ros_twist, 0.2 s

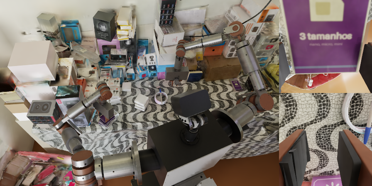R 453 -246 153, 0 -1 -100, 33 94 0, 23. L 414 284 99, -7 14 -99, -89 -45 0, 57. Camera -287 303 1210, 57 -22 -79, -37 -93 -1

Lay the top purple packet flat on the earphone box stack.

right_twist: {linear: {x: 0.000, y: 0.000, z: 0.000}, angular: {x: 0.00, y: 0.00, z: 0.00}}
right_gripper: {position: 0.024}
left_twist: {linear: {x: -0.039, y: -0.071, z: 0.171}, angular: {x: 0.00, y: 0.00, z: 0.00}}
left_gripper: {position: 0.054}
